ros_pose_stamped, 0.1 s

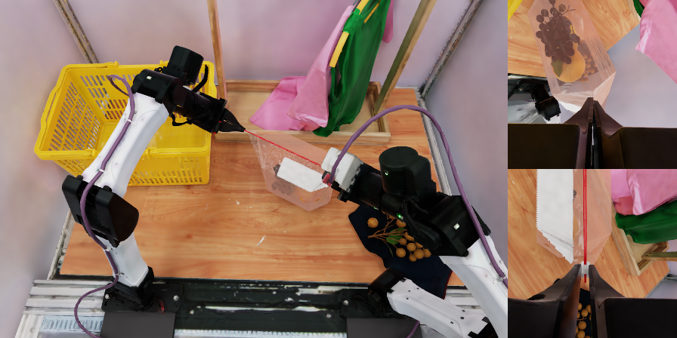R 202 -171 317, 66 54 -52, 75 -41 52, 9. L 345 60 294, 25 -57 -78, 73 -42 54, 2. Camera -167 0 971, 51 3 -86, 3 -100 -1
right_pose: {position: {x: 0.2019, y: -0.1706, z: 0.3175}, orientation: {x: -0.683, y: -0.542, z: -0.489, w: 0.010}}
right_gripper: {position: 0.0085}
left_pose: {position: {x: 0.3447, y: 0.0596, z: 0.2945}, orientation: {x: 0.841, y: 0.429, z: -0.019, w: 0.328}}
left_gripper: {position: 0.0017}

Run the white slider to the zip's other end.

right_pose: {position: {x: 0.1939, y: -0.1855, z: 0.3129}, orientation: {x: -0.686, y: -0.545, z: -0.482, w: -0.002}}
right_gripper: {position: 0.0000}
left_pose: {position: {x: 0.3438, y: 0.0590, z: 0.2958}, orientation: {x: 0.841, y: 0.430, z: -0.022, w: 0.329}}
left_gripper: {position: 0.0000}
